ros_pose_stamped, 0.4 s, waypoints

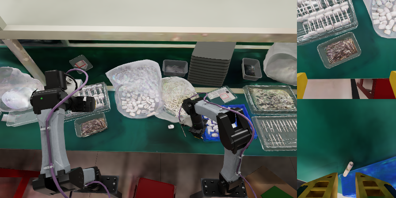R 267 -228 23, -22 -30 -93, 84 -55 -2, 16. L 271 357 318, 47 0 -88, 1 -100 0, 93. Camera -115 44 965, 54 2 -84, 3 -100 -1
right_pose: {position: {x: 0.2668, y: -0.2276, z: 0.0234}, orientation: {x: 0.863, y: 0.468, z: -0.172, w: 0.083}}
right_gripper: {position: 0.0158}
left_pose: {position: {x: 0.2712, y: 0.3570, z: 0.3182}, orientation: {x: -0.970, y: -0.004, z: -0.243, w: 0.001}}
left_gripper: {position: 0.0930}

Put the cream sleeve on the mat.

right_pose: {position: {x: 0.2721, y: -0.2246, z: 0.0194}, orientation: {x: 0.863, y: 0.472, z: -0.158, w: 0.087}}
right_gripper: {position: 0.0152}
